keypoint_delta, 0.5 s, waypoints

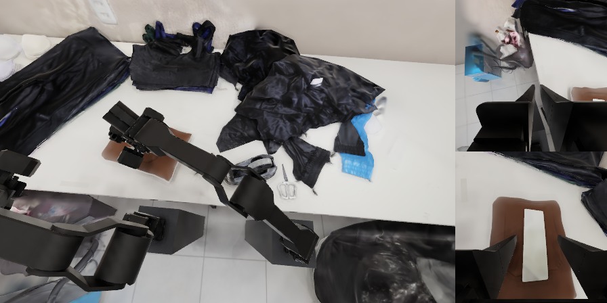R -293 570 266, -53 78 34, 38 -15 91, 70. L -492 438 55, -48 87 14, 28 0 96, 9. Camera 667, 1 93 36, 100 -1 0

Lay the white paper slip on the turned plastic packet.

R511470493501500505498500497 L500500500501500504499500496
